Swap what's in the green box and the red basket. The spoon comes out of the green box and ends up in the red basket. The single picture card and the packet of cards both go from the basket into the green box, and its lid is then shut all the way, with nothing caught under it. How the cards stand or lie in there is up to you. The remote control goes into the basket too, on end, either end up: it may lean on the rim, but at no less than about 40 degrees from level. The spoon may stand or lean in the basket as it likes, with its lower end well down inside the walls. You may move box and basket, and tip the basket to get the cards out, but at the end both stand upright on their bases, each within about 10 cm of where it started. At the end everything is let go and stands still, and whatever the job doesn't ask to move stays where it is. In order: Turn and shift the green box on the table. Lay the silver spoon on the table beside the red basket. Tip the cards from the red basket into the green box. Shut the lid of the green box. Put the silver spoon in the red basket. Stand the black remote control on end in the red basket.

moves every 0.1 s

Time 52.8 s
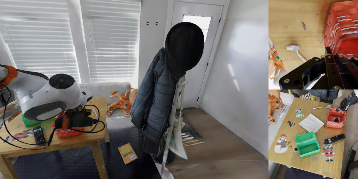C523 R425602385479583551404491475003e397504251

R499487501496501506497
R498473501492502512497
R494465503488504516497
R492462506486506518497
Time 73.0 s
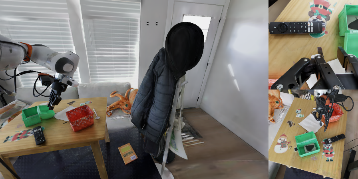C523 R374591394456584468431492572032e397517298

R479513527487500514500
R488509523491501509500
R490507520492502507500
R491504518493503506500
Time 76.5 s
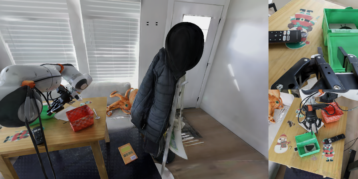C523 R361607401436555447434495575032e402543324

R500508500501498503500
R500509500501498503500
R499510500502498502500
R499510500502498502500
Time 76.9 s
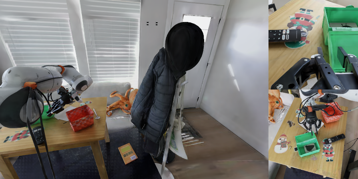C523 R361609401435554446434495575032e402545325

R500508500
R500506501
R501505501
R501504501
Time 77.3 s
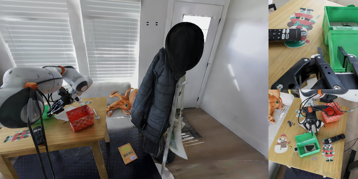C523 R361610401435554446433494574032e402545325

R501504501502499501468
R501504501502500501468
R501504501501500501472
R501503501501500500482
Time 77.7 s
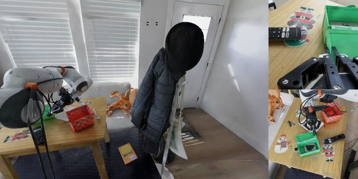C523 R361610401435553446433492574008e402545325

R500502501501500500492
R500502501501500500493
R500502501500501500493
R500502501500501499493
R500502501
R500502501
R500502501
R500502501
R500502500
R500502500
R500502500
R500502500
R500502500
R500502500
R500502500
R500502500
R501498501506501493494
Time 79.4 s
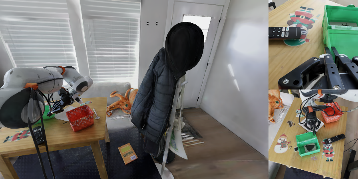C523 R361610401435554447433492574007e402544324

R502494502511501487494
R504490501516500482494
R505485496518498478494
R505482492519498477494
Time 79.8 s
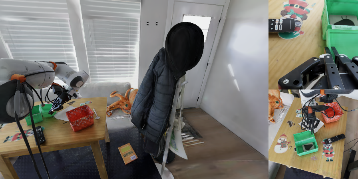C523 R361609406443570458433490574007e399536319

R506480489519498477494
R506480485518498477494
R507480483518499478494
R506481482517500478494
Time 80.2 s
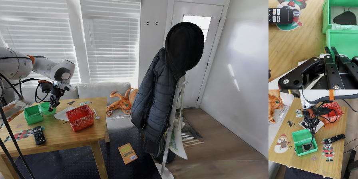C523 R361605407461588474430489570007e393524308

R506481482517501479494
R505482481517501479494
R505482481517501479494
R505483480517501479494
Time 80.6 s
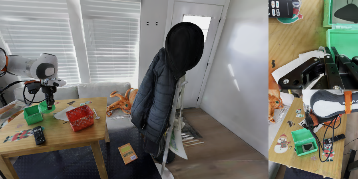C523 R361601407481598493427490568007e389515295

R504483480517501479494
R504484480517502479494
R503484481517502479494
R502485481518502480494
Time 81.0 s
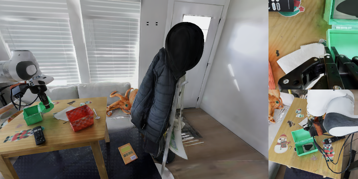C523 R360598406502599513426493566007e388509283

R502486482518502480494
R501486482518502480494
R501486482518502480494
R501486483519502480494
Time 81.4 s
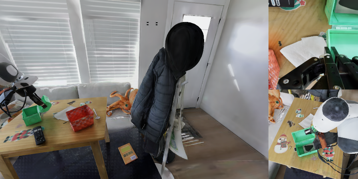C523 R359595403522592532424495565007e387507275

R501487484519502480494
R502487485519502480494
R502487486519502481494
R502487487519502481494
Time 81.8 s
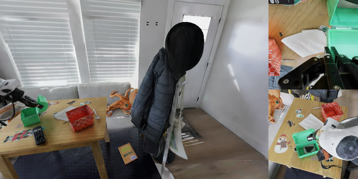C523 R356594401538578549423497564007e386506270

R503488487520502480494
R504488487520503479494
R504489487520504479494
R504491487520504479494
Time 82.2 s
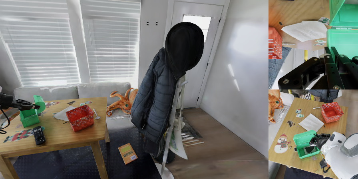C523 R354593398551558564422500563007e385506269

R503493489521504479494
R502495492520504480494
R501496494519504482494
R502497497515504485494
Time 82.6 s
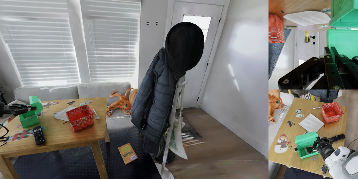C523 R352592394560534572423503563007e381507271

R502499497515503486494
R502500497515503486494
R502501497515503486494
R503501498511503490494
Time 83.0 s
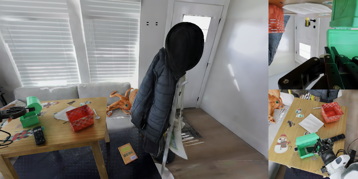C523 R351592393563516576423505564006e377508276

R504501500507503495494
R505501501504503498494
R505501501502503499494
R505500501502503499494
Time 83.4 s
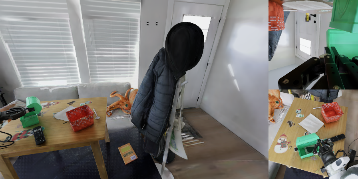C523 R351592393564512576423505564006e376509277

R505500501502503499494
R504500501502503499494
R503500501
hold
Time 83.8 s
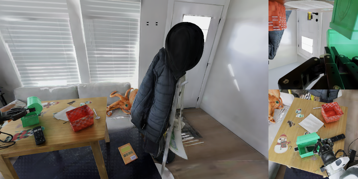C523 R353592393566510575425504566006e376510279

hold
hold
hold
hold
hold
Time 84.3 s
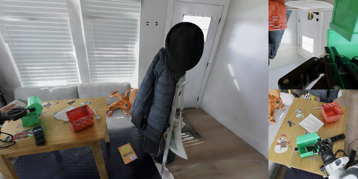C523 R353592393566510574425504566006e375510279

R499499501500500501530
R499499501500500501530
R499499501500500501528
R500497501500500501518
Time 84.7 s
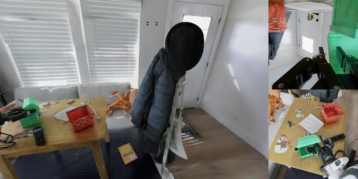C523 R352594393566510574425504566032e375510280

R500495501500500501509
R501495500
R501496499
R501497499
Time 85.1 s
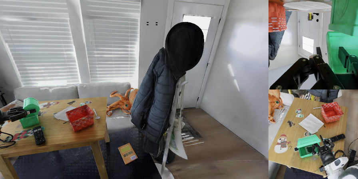C523 R352593394566511574425503566037e375510280

R501497498
R501497498
R501497498
R501498498
R497499494
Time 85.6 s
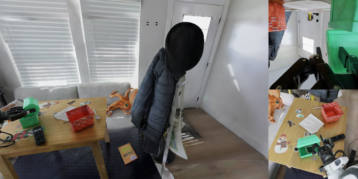C523 R352592393566511574425503566037e375510279

R492499490
R487498486
R485497484
R485495484
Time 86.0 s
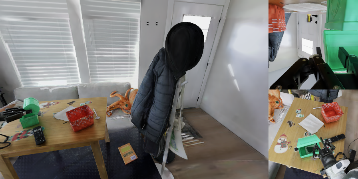C523 R348593391565513575424502565037e375510278

R487493484500501497500
R489492485500501497500
R489491486501501497500
R486482486497505502500
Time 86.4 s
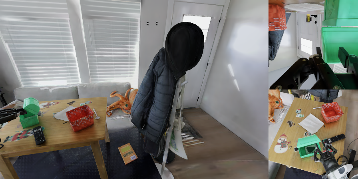C523 R345592387565514575424503565037e374509276

R482474484494510508500
R482466489491512512500
R484462495490512514500
R496467510489509513500
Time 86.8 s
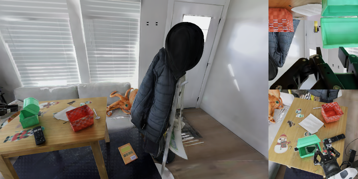C523 R340583383569529566431499572037e376508273

R506474524488506513500
R516482535488503512500
R521487538489502510500
R520491535491502508500
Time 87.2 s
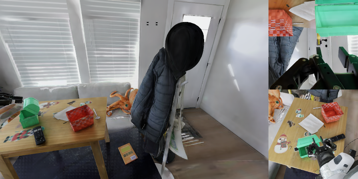C523 R343575392566544560434498575037e379507271

R512496523493501505500
R508499518494501504494
R506500515494500503494
R506500515495501503500
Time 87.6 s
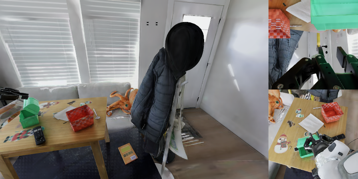C523 R346573397564551558434498575030e380507272

R507500516495501503500
R507500514496501502500
R506502513496501502500
R506503513496501502500
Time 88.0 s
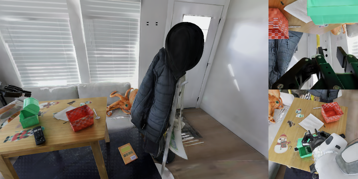C523 R348572400562554557434498575030e381507273

R505503513496501501500
R505503512496501501500
R504505510496501500500
R502507508497501500500
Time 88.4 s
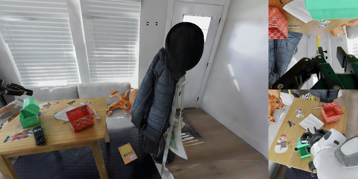C523 R349570402561556556434498575030e381507273

R501508507497501500500
R501508506
R501508506
R502508506
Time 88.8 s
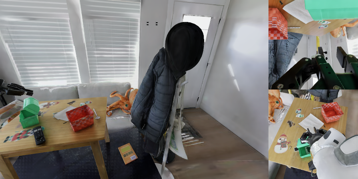C523 R349571402561557555434498575030e381507273

R501507506
R500505505
R499503502
hold
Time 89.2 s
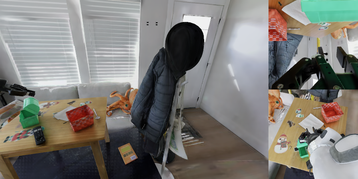C523 R349573404561558554434500575030e380508276

R499498498
R500497497
R501498497
R502499497
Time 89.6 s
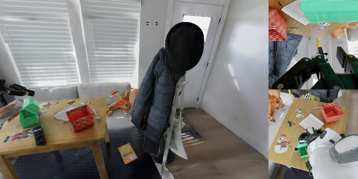C523 R349573404561558554434500575030e380508276

R502499498
R502499498
R501499498
R501499499
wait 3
R506508510500498500500
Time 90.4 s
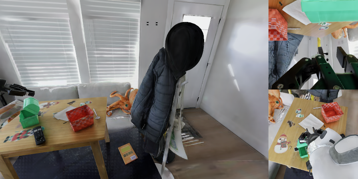C523 R349573404562558553435500576030e380508276

R512517521500497500500
R512518523500496500500
R508524522501496499494
R503526519501495499494
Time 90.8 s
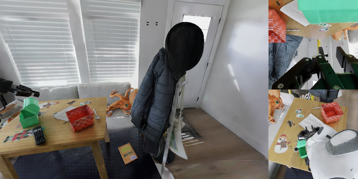C523 R353577408561559553434501575026e381508278

R493525509502495499500
R485523499502496499500
R480518491502497501500
R475514486502498502500
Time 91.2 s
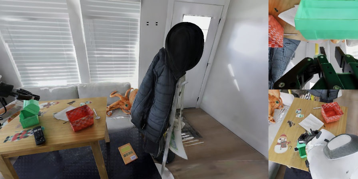C523 R350582407560560554432503573024e380509280

R473511483498499507500
R474509480493500511500
R482506485494500510500
R484504487492499511500
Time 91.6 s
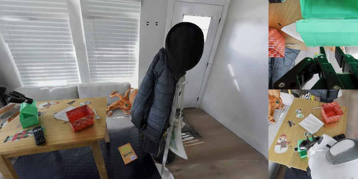C523 R343585401555568549432502573024e379509278

R485505490492499511500
R485507491491499512500
R489505496494499509500
R492506498495498508500
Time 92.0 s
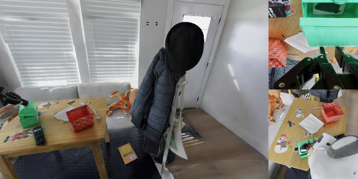C523 R339587397548577542432502574024e380508277

R493507499496498508500
R494507499495499508500
R495507499495499508500
R495507499496499508500
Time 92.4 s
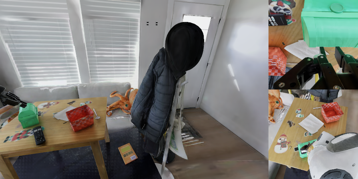C523 R337589395542583537432502573024e380508277

R495506500496499507500
R497504501498499505500
R498502503499499503500
R499501504
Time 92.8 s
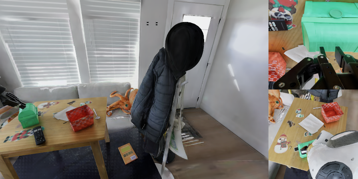C523 R336590394539585535432502573024e381508278

R500501504
R500501504
R500501504
R500501503
